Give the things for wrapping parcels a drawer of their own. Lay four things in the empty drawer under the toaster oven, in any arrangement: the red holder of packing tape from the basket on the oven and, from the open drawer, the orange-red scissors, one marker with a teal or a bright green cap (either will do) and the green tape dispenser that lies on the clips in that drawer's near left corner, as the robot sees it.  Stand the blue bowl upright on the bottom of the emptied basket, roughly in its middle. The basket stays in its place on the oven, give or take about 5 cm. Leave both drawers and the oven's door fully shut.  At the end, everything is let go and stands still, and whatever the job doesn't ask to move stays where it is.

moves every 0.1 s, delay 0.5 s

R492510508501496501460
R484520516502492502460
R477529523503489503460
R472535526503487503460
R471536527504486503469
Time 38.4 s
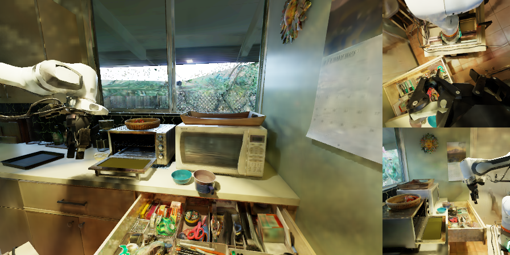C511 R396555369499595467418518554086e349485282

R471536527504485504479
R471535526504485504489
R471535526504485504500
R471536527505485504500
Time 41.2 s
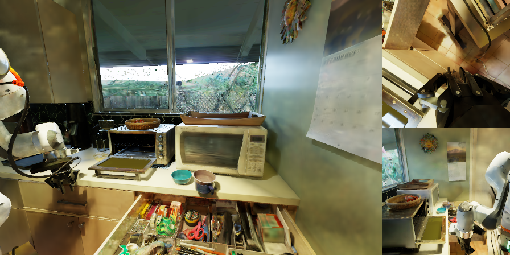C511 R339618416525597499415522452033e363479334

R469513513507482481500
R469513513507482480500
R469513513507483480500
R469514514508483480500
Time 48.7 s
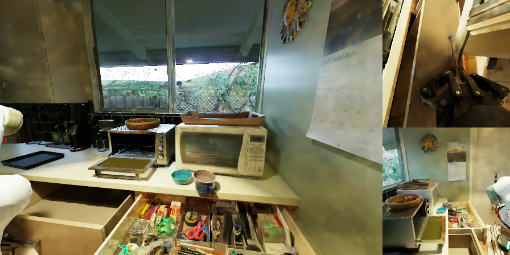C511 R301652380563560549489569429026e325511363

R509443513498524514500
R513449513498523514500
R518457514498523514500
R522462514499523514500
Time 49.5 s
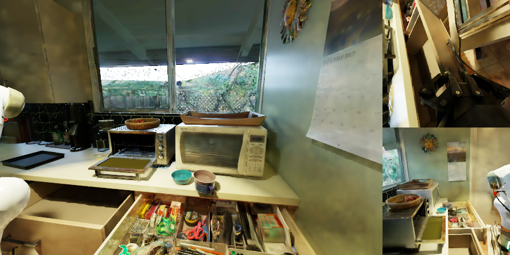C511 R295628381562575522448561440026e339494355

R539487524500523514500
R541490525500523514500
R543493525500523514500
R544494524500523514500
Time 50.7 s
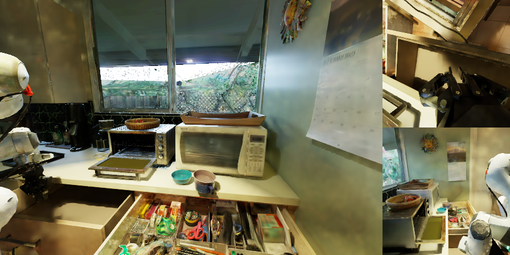C511 R325619406526595482403526497026e361481341

R551497493500509503500
R551497491500508502500
R550498489501507501500
R550498487501506500500
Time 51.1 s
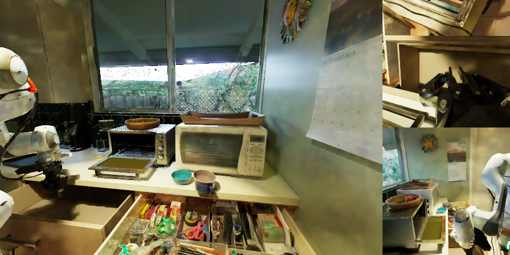C511 R337619409518596479403521510026e364480339

R549498486501505500500
R549498485501505500500
R550498485501505500500
R551498485501505499500
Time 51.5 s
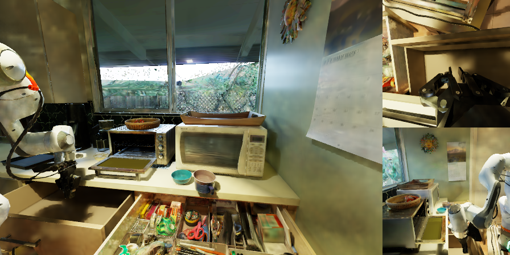C511 R352619409515596476404519519026e366479336

R551498484501506499500
R551499484501507499500
R551499482501509498500
R551499480502510498500
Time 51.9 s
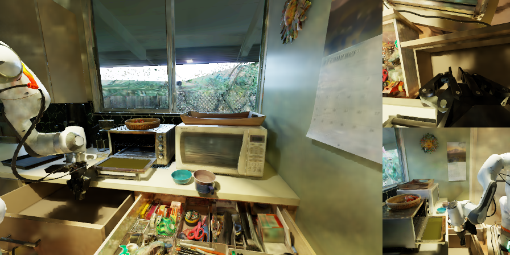C511 R366620406513596474405520525026e368478334

R550498478502513499500
R549498477503515499500
R548498475503518499500
R546498473504521499500
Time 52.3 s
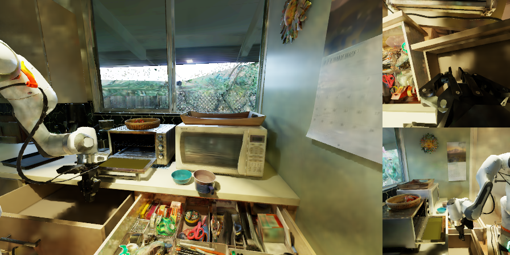C511 R380621403510596472408520534026e370478332

R542498471504524499500
R539498471505527500500
R533497471505528500500
R530497472505529500500
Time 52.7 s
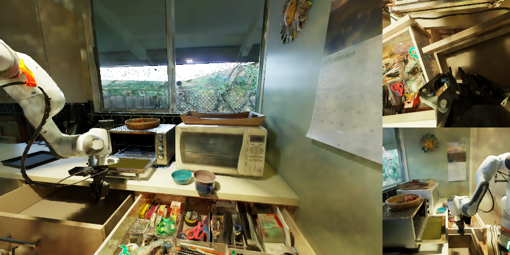C511 R396622398506596472416520550026e373477331

R527497472505529500500
R526497473505529500500
R525497473506529500500
R525497473506530500500
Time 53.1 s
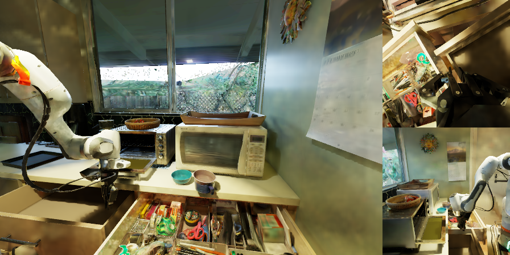C511 R408622392499596473429518568026e375477329

R524500473505530500500
R522502474505530500500
R519507476505530500500
R516511478505530500500
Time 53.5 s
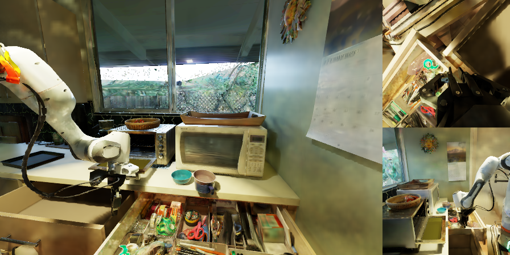C511 R418622385492597478450515585026e376477326

R513517481505530500500
R511522483504529501500
R506519487503521501500
R504520489502519501500
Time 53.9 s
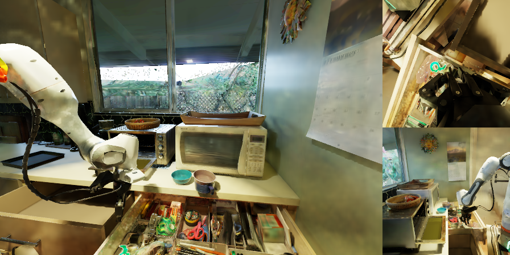C511 R427624377485598487480510597026e378477324

R502519492502517501500
R501518493502517500500
R501517493502515500500
R501512493501511500500
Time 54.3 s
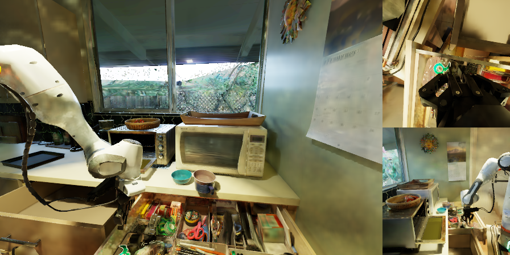C511 R430628373483598494503507600026e381477325

R500510494501509500500
R500509494501509500500
R500509495501509500500
R500510494501509500500
